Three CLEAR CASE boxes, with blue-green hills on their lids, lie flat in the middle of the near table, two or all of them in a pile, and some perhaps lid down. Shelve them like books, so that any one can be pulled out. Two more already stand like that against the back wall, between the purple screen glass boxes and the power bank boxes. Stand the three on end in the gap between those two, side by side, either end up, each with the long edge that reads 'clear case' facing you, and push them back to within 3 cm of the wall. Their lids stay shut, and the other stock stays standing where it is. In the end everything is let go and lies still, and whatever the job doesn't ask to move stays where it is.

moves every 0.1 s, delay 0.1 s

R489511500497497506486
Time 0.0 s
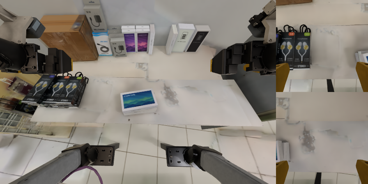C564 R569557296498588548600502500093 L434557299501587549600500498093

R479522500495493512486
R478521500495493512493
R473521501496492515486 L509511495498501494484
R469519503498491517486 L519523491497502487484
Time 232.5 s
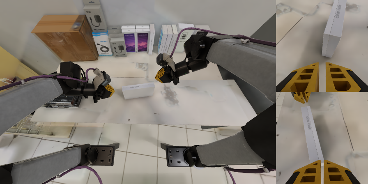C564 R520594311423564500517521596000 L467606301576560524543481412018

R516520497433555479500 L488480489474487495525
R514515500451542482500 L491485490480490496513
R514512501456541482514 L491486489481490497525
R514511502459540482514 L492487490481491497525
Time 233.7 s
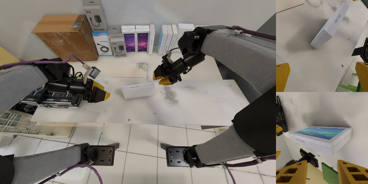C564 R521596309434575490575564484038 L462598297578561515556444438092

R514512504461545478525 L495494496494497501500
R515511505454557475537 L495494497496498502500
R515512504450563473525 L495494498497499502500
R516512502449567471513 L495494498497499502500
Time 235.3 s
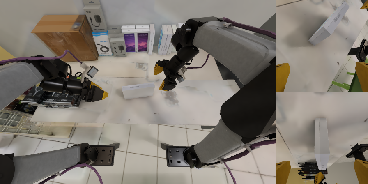C564 R524599310453587483515489402087 L460596295577563513558442443092

R503501500
hold
hold
hold
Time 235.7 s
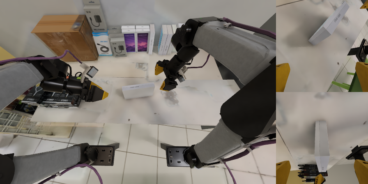C564 R525600310454587483515489402087 L460596295577563513558442443092

R493505501501500501505
R487510502501500501505
R483514501
R480515501503501501500
R484511502503501501500
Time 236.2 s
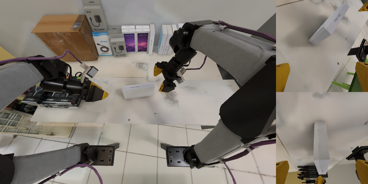C564 R522603309455587481515487402092 L460596295577563513558442443092

R486508503504501502500
R487504504505501502500
R486505501504501502500
R488501501504500502500
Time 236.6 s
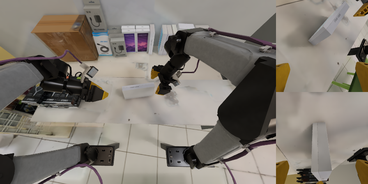C564 R519607308455587481514486402092 L460596295577563513558442443092

R488499502505500502496
R489498502505500502500
R488499500505500502500
R488498500505500502500
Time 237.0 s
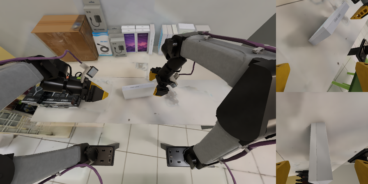C564 R517610307456587481514485402089 L460596295577563513558442443092

R489497501505500503500
R491494503506500503500
R493492503506500503500
R493490503506500503500
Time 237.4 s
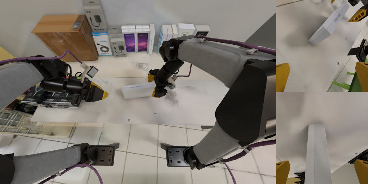C564 R516611307456588481514485402089 L460596295577563513558442443092

R493490503505500503500
R493490503505500503500
R494491502505500503500
R494492502504500502500
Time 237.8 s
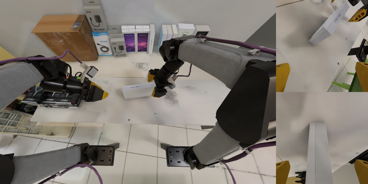C564 R516610307455588483514488402089 L460596296576563513558442443092

R496494501503500502500
R497498502
hold
hold
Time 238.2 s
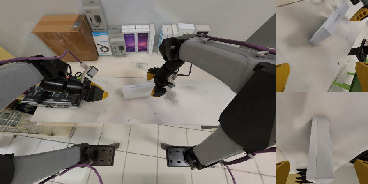C564 R515609308454588486514491401089 L460596296576563514558442443092

hold
hold
hold
R500500499499500500460
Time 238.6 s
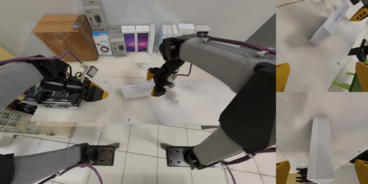C564 R515609308454588486514491401089 L460596296576563514558442443092

R500500499499500500460
R500500499499500500460
R500500499499500500460
R501501499499500500460
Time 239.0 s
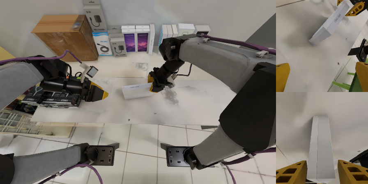C564 R514609308454587486514491401027 L460596296576563514558442443092

R501500499499500500474
R501501499499500500474
R501501499499500500474
R501489499
R501476499
R501465499
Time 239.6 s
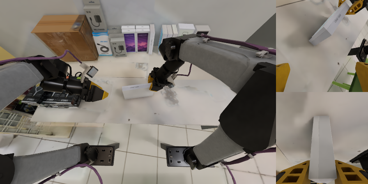C564 R515607307455588485514490401027 L460596296576563514558442443092

R499455501
R497456505506495498490
R497461507510491494490
R497467509513487491490
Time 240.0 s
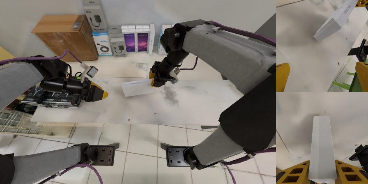C564 R515598310458590488515494401027 L460596296576563514558442443092

R497471510515485489490
R499474514516484488490
R502477518517484487490
R504479522517483486490
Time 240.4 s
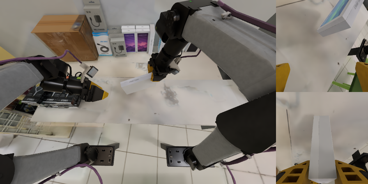C564 R515589313472596497530506405027 L460596296576563514558442443092

R505479525518483485490
R505479528519483485490
R506479529520483485490
R507478531520483485490
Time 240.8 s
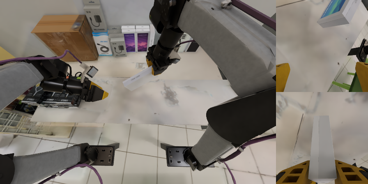C564 R515584319484598508546514412027 L460596296576563514558442443092

R508477534521483484490
R508476537522483484490
R509475538523482483490
R509473539523482483490
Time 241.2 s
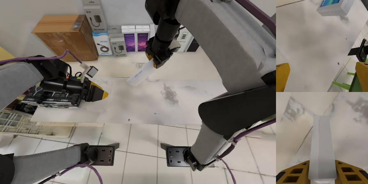C564 R517580326494598520561519423027 L460596296576563514558442443092

R510472541524483483490
R511471543525483483490
R510470545527483483490
R509468550529483483490
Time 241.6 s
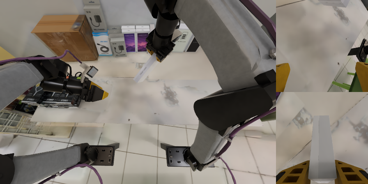C564 R520577331502596528574518436027 L460596296576563514558442443092

R508466554531484484490
R509465555532484484490
R511466554533485484490
R513464552534485484490
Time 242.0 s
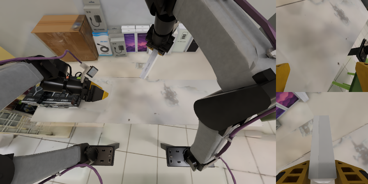C564 R520579340506591541587515454027 L460596296576563514558442443092

R515454551537486485490
R514442544536491491490
R513434539534497495490
R511433532530501498490
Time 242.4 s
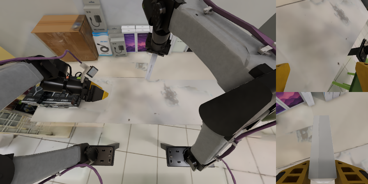C564 R522583346507587550595509469027 L460596296576563514558442443092

R513439534532498495490
R515445537534494492490
R518449541538491490490
R519446546541490489490
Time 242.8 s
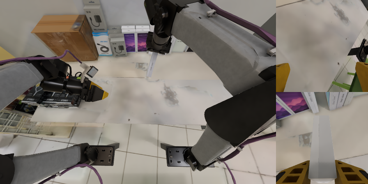C564 R523586348506582557598505482027 L460596296576563514558442443092

R515438544539494492490
R510429540537498496490
R506422535534501500490
R506424530532503501490
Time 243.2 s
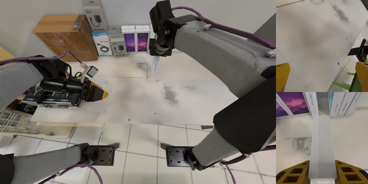C564 R525588352505577564600502490027 L460596296576563514558442443092

R508428525529504501490
R509431523527505501490
R511443526530501498490
R511460530532496495490
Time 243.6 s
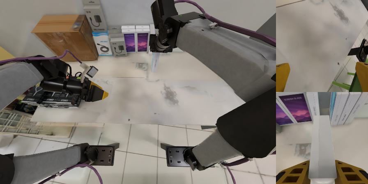C564 R525580354505570571600501492027 L460596296576563514558442443092

R508474529527496496490
R504488529520498498490
R499489528517499500490
R497489528516500502490
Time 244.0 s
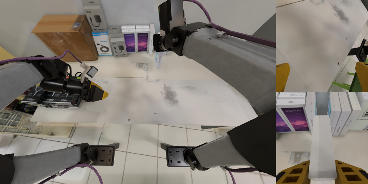C564 R529580356505561579600496497027 L460596296576563514558442443092

R497492527515501503490
R498494526513501503490
R499497525512501503490
R498499525511501503490
